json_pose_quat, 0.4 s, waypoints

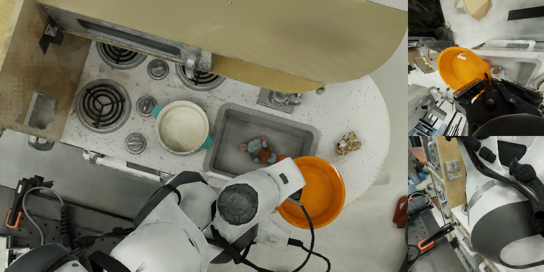R 522 -378 109, 17 -28 -94, -2 96 -29, 6. Camera 482 -217 1335, 7 2 -100, 31 -95 0
{"arm": {"position": [0.522, -0.378, 0.109], "rotation": [0.083, -0.024, 0.986, -0.145], "gripper": 0.006}}

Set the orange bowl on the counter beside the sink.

{"arm": {"position": [0.551, -0.445, 0.051], "rotation": [0.069, 0.089, 0.981, -0.155], "gripper": 0.000}}
